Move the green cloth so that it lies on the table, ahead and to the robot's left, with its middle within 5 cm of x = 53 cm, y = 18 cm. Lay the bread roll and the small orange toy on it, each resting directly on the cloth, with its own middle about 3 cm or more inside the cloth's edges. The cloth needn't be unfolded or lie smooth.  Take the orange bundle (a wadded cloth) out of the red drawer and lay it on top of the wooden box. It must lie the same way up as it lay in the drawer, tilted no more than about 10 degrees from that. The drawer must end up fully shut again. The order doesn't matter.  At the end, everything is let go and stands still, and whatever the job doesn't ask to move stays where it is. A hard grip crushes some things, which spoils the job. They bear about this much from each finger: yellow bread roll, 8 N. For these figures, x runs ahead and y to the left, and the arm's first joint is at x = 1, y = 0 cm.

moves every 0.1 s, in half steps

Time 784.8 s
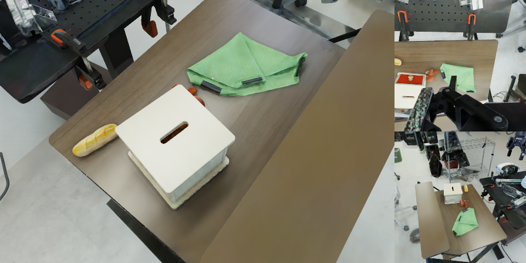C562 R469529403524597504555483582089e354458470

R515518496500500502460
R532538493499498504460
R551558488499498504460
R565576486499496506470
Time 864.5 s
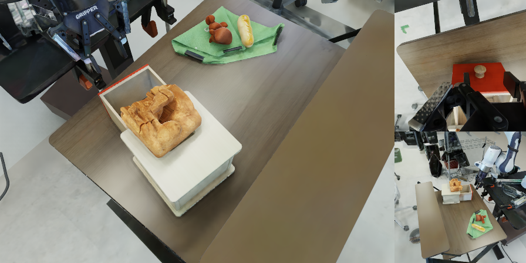C562 R462611347517596478577500563055e421456402

R520560477
R520560475495500495500
R518556475494500497500
R514544476494500497500
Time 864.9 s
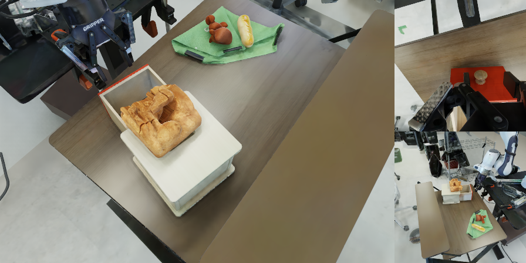C562 R463617346518596478578500563055e424461397

R514540478494498497500
R512534478494498497500
R512534478
R512536478
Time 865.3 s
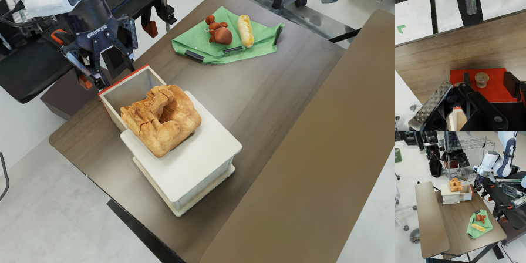C562 R464619345518596478578500563055e426463395

R512538478
R511534480
R509528481
R509524483
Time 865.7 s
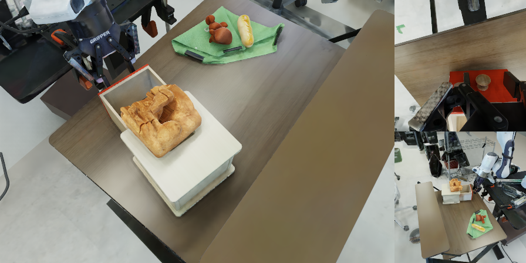C562 R464622344518596478578499563055e428465393

R506520485
R506518485
R506516485
R506516489
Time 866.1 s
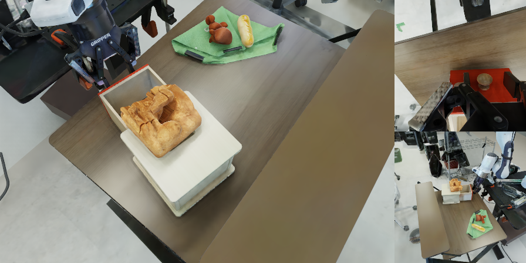C562 R465623343519595477577500563055e429467393

R505514493
R503508496
hold
hold
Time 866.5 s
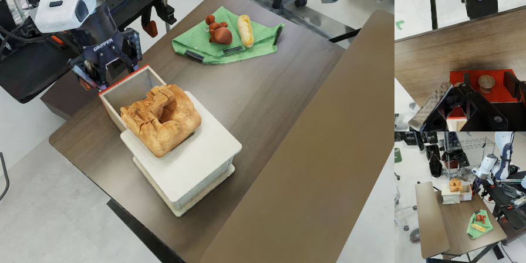C562 R465625342519595476577500564055e430469391

R500494500
R500494502
R500494502
R500494502
R500494502
R500494502
R500494502
R499494504
R497496504
R497498506
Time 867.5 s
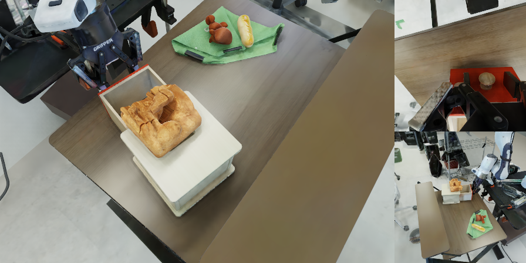C562 R466624342520595475577500564055e430468392

R497500506
R497500506
R497500506502500500460
R497500504502500500460
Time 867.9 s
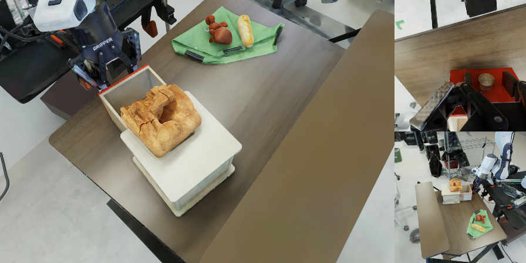C562 R465624342520595476577500563047e430468392

R497500504502500500460
R500500502502500500460
R500500500502500500468
R500500500500500500476
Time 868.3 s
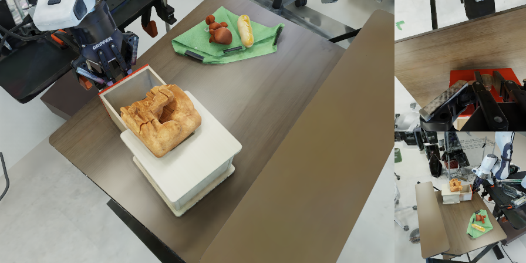C562 R465624343520595476577500563024e430468392

R500500500500500500476
R500500500500500500476
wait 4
R495500503
R491500507
R484500512
R481500515
R482500513
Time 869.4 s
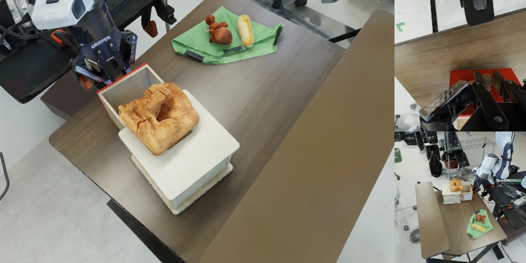C562 R464624344519595476578500563024e430468392

R480500513
R480500513
R482500509
R487500506
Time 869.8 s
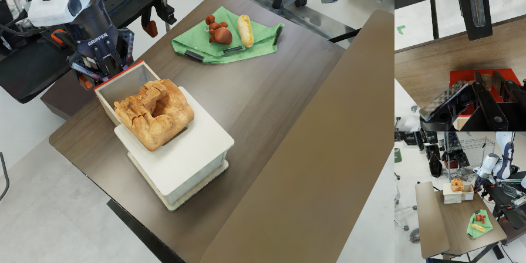C562 R462624345519596477578500562024e429467392

R489500502
R492500501
R492500499
R492500499
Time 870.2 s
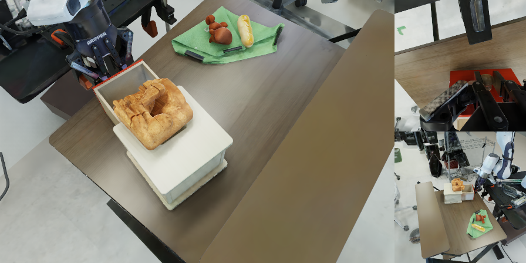C562 R462624346519596477578500562024e429467392

R494500497
R497500495
R501500494
R503500492
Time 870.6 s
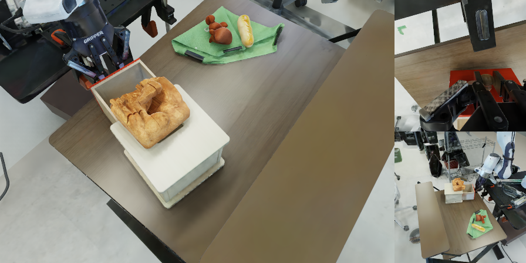C562 R461624346519595477578500563024e429467392

R505502493
R507502495
R507502495
R507502495
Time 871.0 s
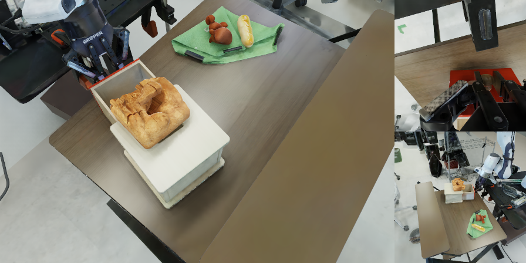C562 R460624346519595476578500563024e429467392

R507502495
R507502495
R507502497
R504502499
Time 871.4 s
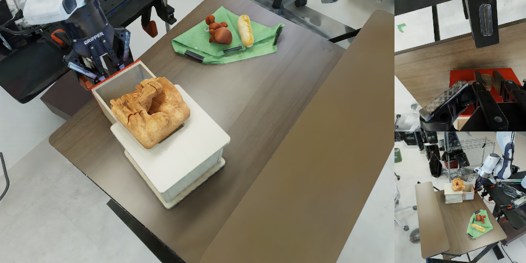C562 R461624345520595476577500563024e429467392

hold
hold
hold
hold
R500502502502500500531
